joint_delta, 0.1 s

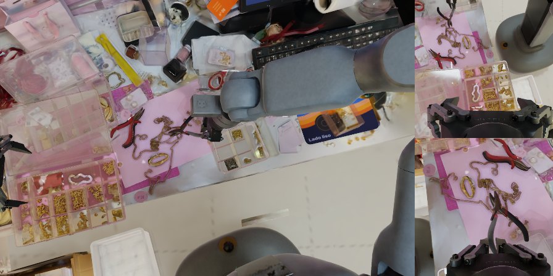R joints -122 -70 66 103 101 -26 -7, 448 -31 67, 10 27 -96, 95 -33 1, 13. L joints 90 39 -49 -83 -50 -14 82, 436 355 286, -10 -27 -96, -94 33 1, 102. Camera 187 58 1074, 24 -9 -97, -37 -93 0

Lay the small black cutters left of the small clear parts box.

R513489509586555516583487 L500500500500500500500501
